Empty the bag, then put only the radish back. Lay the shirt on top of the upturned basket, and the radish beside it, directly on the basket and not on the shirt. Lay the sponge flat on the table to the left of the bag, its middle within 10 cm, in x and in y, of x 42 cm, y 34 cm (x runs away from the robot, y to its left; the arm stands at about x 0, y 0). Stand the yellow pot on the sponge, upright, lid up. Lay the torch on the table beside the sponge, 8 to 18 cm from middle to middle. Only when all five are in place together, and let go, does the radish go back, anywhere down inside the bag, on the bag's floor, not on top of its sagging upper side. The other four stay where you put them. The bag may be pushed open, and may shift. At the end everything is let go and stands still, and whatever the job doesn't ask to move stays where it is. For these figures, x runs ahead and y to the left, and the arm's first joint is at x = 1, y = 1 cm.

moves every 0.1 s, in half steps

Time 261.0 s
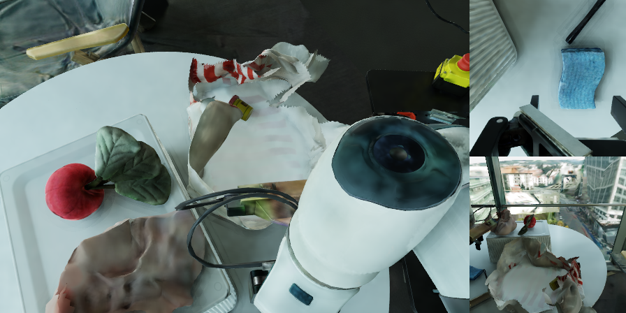C563 R525625259497598482599505511079e606486310

R480374624502496499500
R476388633503500497500
R471412642509512492500
R466428649514524489500
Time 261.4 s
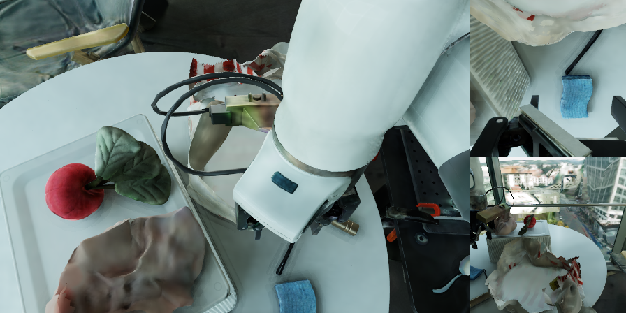C563 R521608281498599485600503507079e617480320

R458448652516532485500
R450462651517538483500
R443478652519538482500
R438492653519538482500
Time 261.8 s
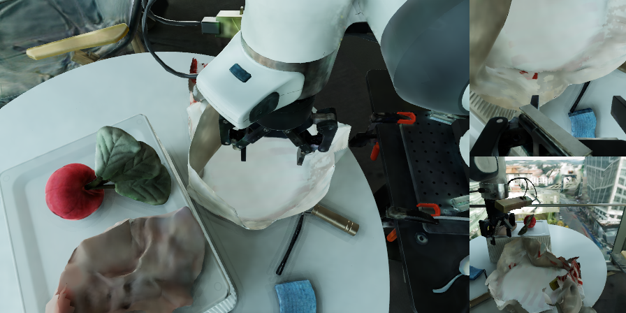C563 R516602306503600494599496487079e618480324

R433504652519538482500
R428512653519538482500
R426526653519538482500
R426538653519538482500
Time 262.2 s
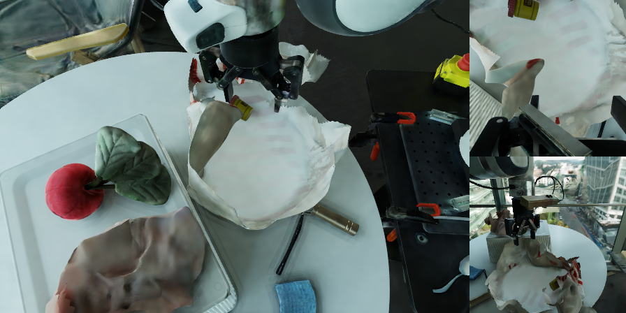C563 R510602331510599502594491466079e610482326

R425556648517532483500
R425570646516528485500
R432574619513520487500
R439570596511516488500
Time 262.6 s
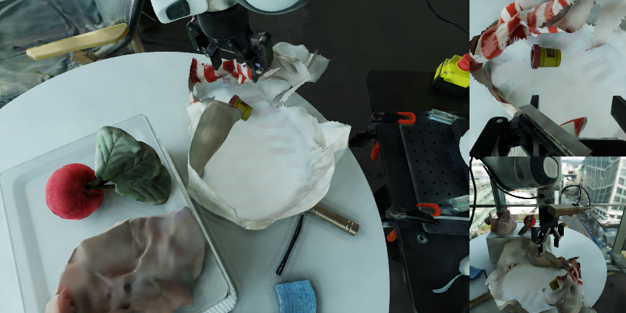C563 R505609351516599506587489453079e599488328

R452550555508508491500
R459528523505504493500
R467512504
R473502496
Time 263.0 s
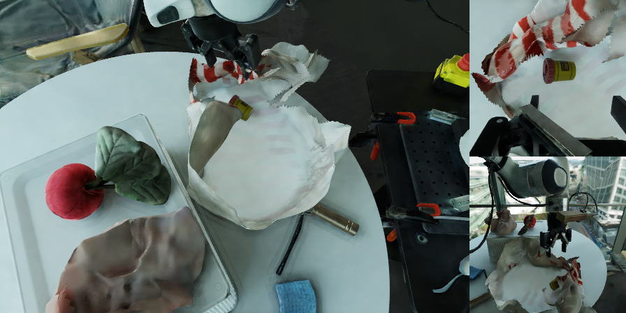C563 R501615358519598508585488448079e591493329

R478502495
R481504495
R482506497
R486508496
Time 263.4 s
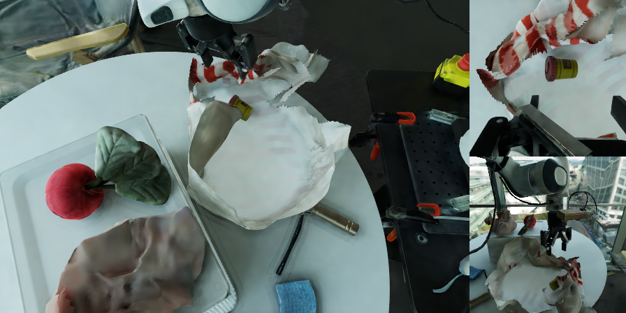C563 R499615358520598509585487449079e590494329

R492506499
R497502500
hold
hold
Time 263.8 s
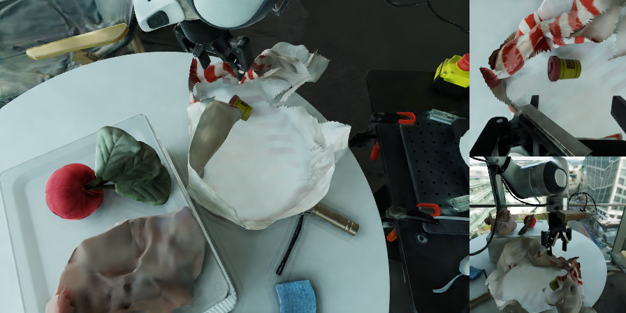C563 R498616358521597510585487449079e588495328

R502496496
R502498496
R503498495
R503498497
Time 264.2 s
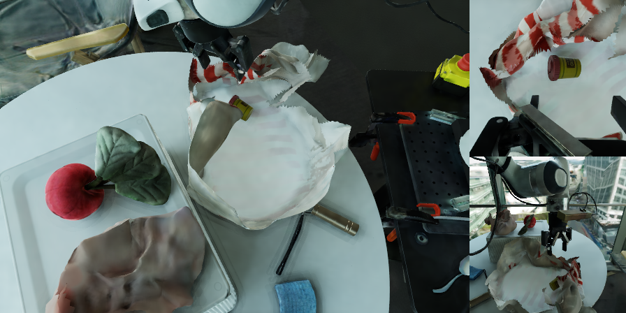C563 R498616358520597509585487448079e588495328

R503498497
R503498497
R503498497
R513522500502500506500
R523546502505500509500
R533584506507502515500
R540610509508504517500
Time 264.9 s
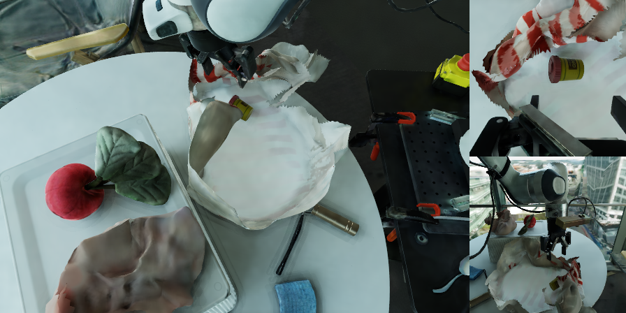C563 R500622358517598510585490448079e588495328

R540624511509502514500
R534632516508502509500
R521618516507500505500
R511606517505500503500
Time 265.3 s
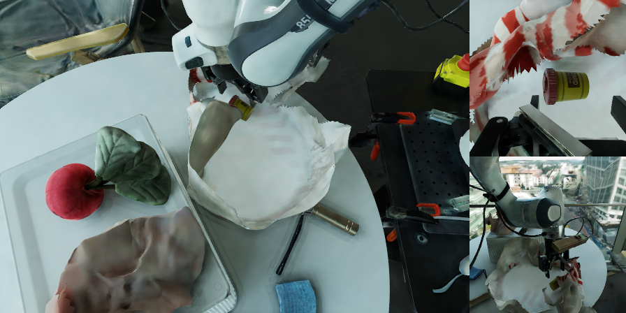C563 R506638359514598511585494447079e585498328

R503582516
R499564511
R496546508
R494536505
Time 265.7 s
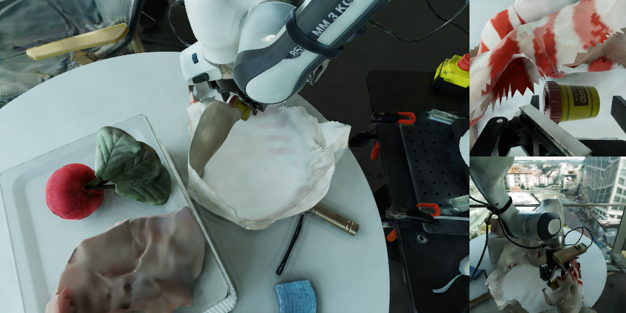C563 R508648362515598513585495447079e580503327

R491530502
R492528499
R492524499
R490520498
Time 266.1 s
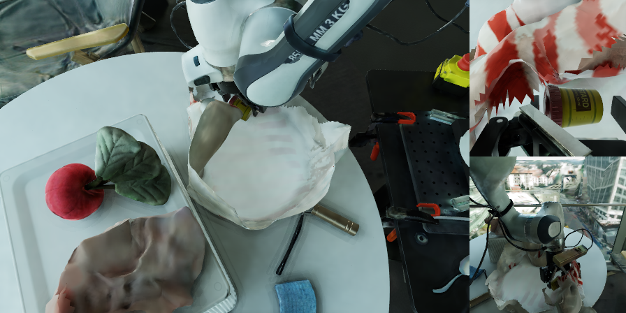C563 R508650362515598514585495447079e579504327

R490516498
R490516498
R490514498
R490514498
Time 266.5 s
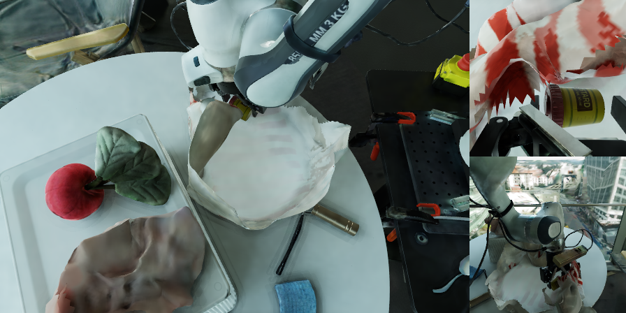C563 R507650362514598513585495447079e579504328

R493514498498502504460
R494510499500502503460
R497506500498500501460
R499502498500500500460
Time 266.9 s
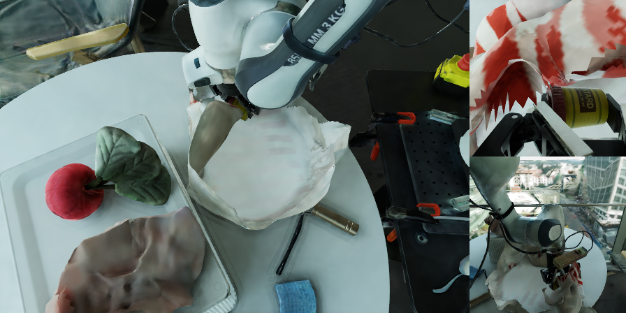C563 R507652362513598513585496447060e578505329

R499500498500500500460
R499500498500500500460
R499500498500500500460
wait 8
R515490483500516503490
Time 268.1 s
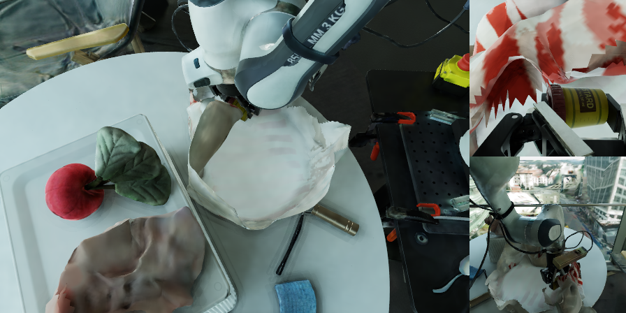C563 R507652362512598513585496447059e578505329

R530478468498534504490
R552470443498552507490
R571464422498562507490
R584462406498568510490
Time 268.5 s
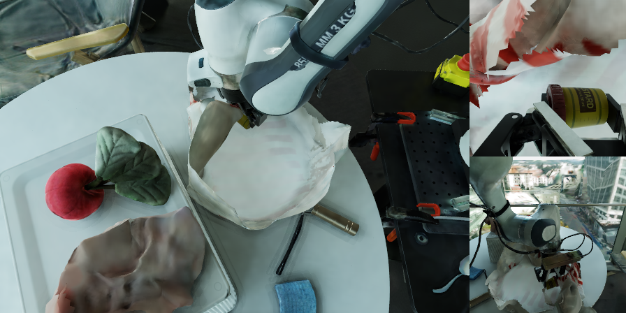C563 R510651354512599508567498426059e581502326

R592462400498570510490
R595466398498570510490
R596470399498572510490
R582476408498568510490
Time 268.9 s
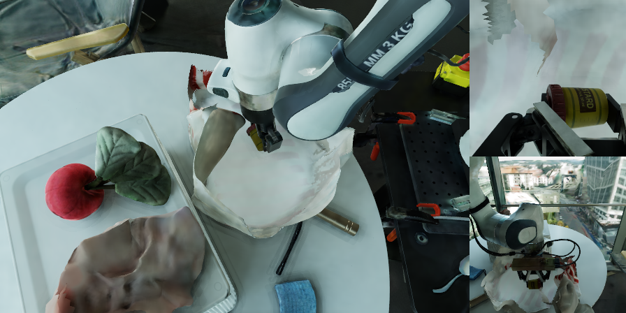C563 R520650338510599503536499407059e587496321

R569484416498566510490
R547488437498568510490
R532492454496572511490
R518496468496570511490
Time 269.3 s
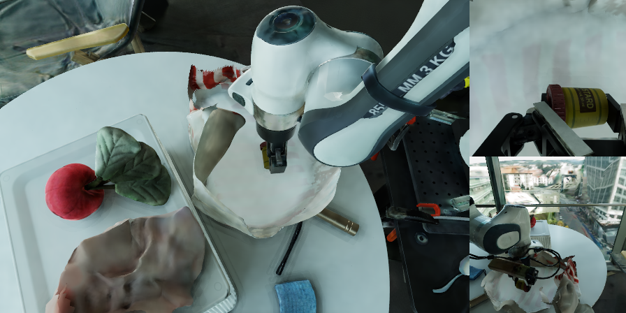C563 R525651328506600499501499400059e590494317

R510498474498568510490
R506498479499556508490
R505500481499544506490
R506504485499534506490
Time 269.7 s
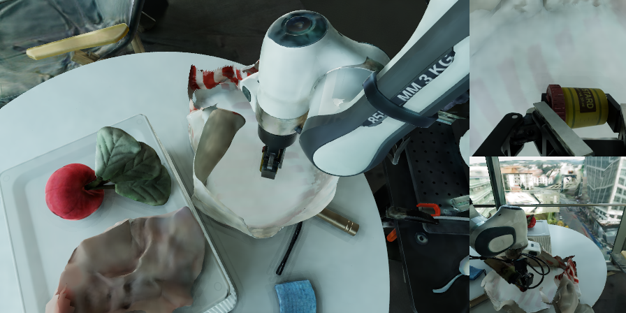C563 R523651325501600497472497404059e590494315

R506506488498530504490
R508504494500520503490
R510500497501510502490
R512498498
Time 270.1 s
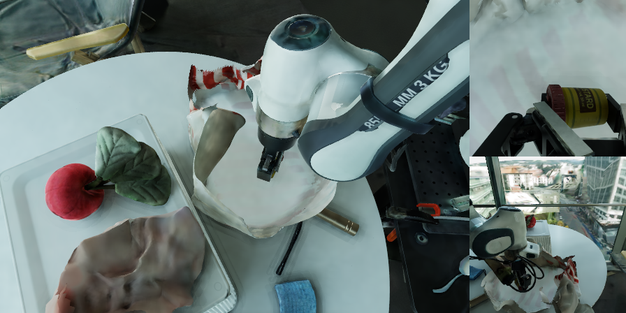C563 R523652324499600496463496407059e590495315

R512498498
R513500500
R513500500
R513498500500500500515
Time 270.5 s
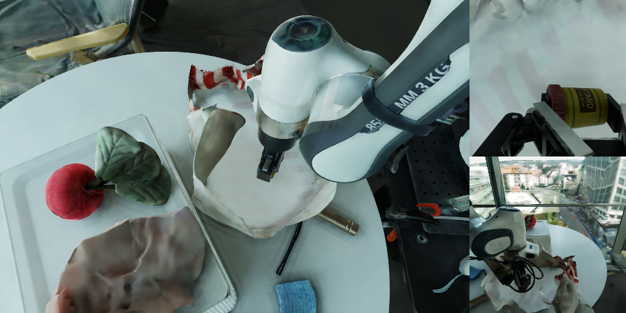C563 R523652323498600497463496407059e590495314

R513498500500500500515
R513498500500500497515
R508496501500500500508
R501494502
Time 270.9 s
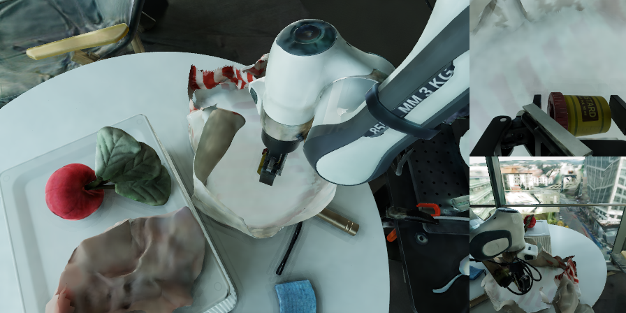C563 R525653323499600497462497407074e590495314

R497492503
R497492503
R498492501
R500496500
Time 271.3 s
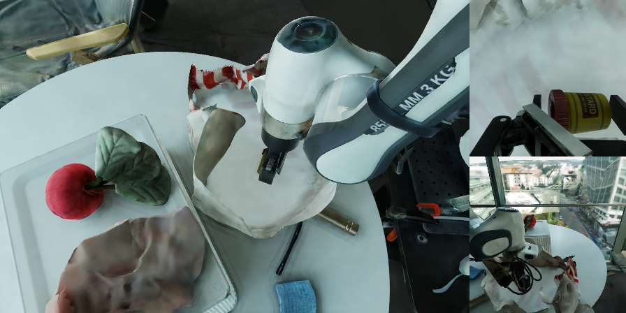C563 R524652323499600497462497408074e591494314

hold
hold
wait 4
R497472500499504498500
R497444500496512498500
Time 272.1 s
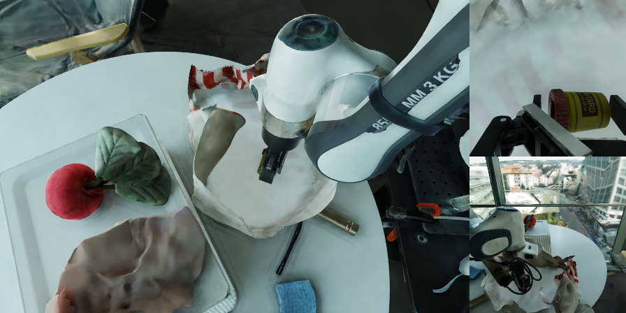C563 R524651324498600497461496408074e592493315

R504424502493522495500
R515414503491528492500
R526426507486550489500
R534442511479568486500
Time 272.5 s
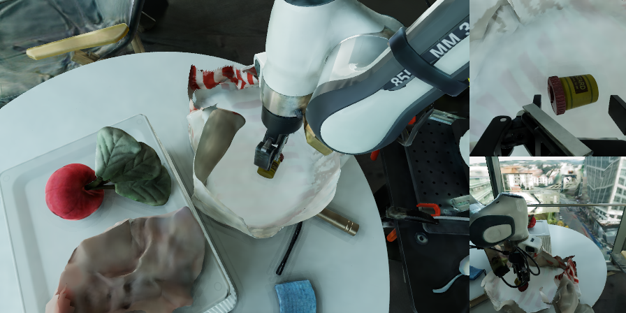C563 R524640325499600491445492417074e599488318

R538458515476580483500
R537466517473588483500
R529474520473590483492
R523478522472592484492
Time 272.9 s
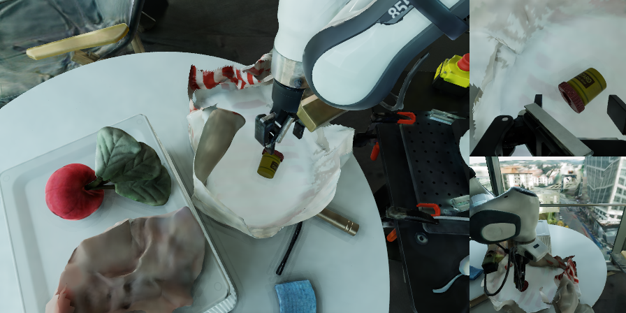C563 R528636328498598479414488450069e604485322

R515482521472592484494
R508486519472592484500
R502490519471592483500
R497494518471592483500
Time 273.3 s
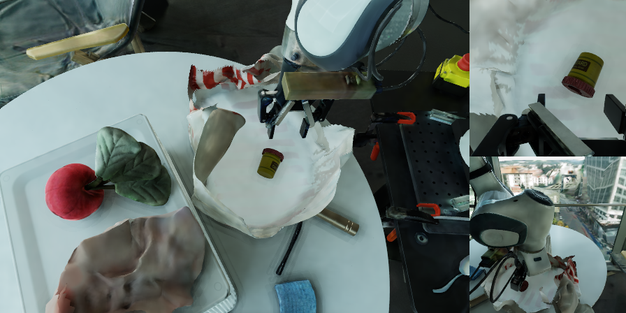C563 R529634332491594468401489496066e605484326

R492498519471592483500
R489500522471592483500
R491502515479566486500
R495502509487538490500
